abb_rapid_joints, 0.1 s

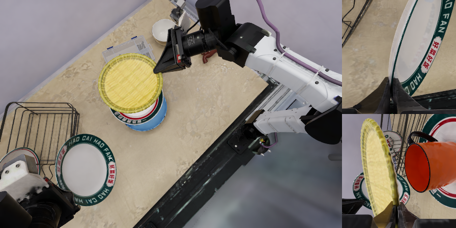R joints 3 77 68 -21 -44 58, 348 -146 289, 58 72 -38, -11 -39 -91, 5. L joints -17 74 93 -76 -6 -5, 256 240 290, 55 -7 -84, -17 -98 -3, 4. Camera 139 -1 767, 18 -16 -97, -69 -72 -1
T_ROB_R: MoveAbsJ [3.2,77.5,67.5,-21.5,-43.8,58.1], vmax, fine, tool0;
T_ROB_R: g_MoveTo 4.7;
T_ROB_L: MoveAbsJ [-17.5,74.0,93.0,-75.9,-5.8,-5.3], vmax, fine, tool0;
T_ROB_L: g_MoveTo 3.8;

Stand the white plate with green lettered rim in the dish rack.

T_ROB_R: MoveAbsJ [3.9,77.8,63.4,-16.2,-42.1,59.5], vmax, fine, tool0;
T_ROB_R: g_MoveTo 0.0;
T_ROB_L: MoveAbsJ [-19.3,80.9,106.1,-83.3,-19.1,5.3], vmax, fine, tool0;
T_ROB_L: g_MoveTo 0.0;
